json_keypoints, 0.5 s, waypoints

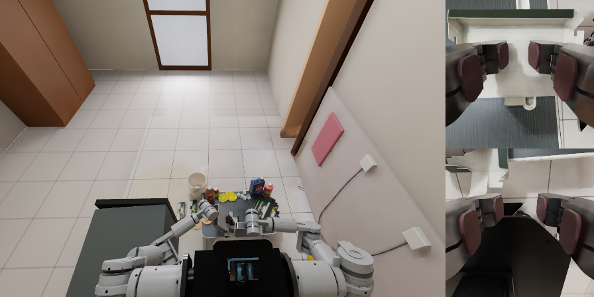R 308 -122 69, -7 1 -100, -6 -100 0, 60. L 426 -57 18, -2 -46 -89, -100 5 0, 40. Camera -86 66 1549, 65 -3 -76, -3 -100 2
{"right": {"points": [315.9, -122.4, 189.0, 310.2, -81.6, 69.4, 305.7, -161.7, 69.2]}, "left": {"points": [429.1, -1.5, 124.2, 396.4, -55.8, 18.0, 456.6, -58.7, 18.0]}}

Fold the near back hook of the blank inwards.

{"right": {"points": [312.2, -120.9, 166.4, 306.9, -80.1, 46.8, 302.0, -159.9, 46.5]}, "left": {"points": [429.0, -1.7, 124.3, 396.4, -55.8, 18.0, 456.6, -58.7, 18.0]}}
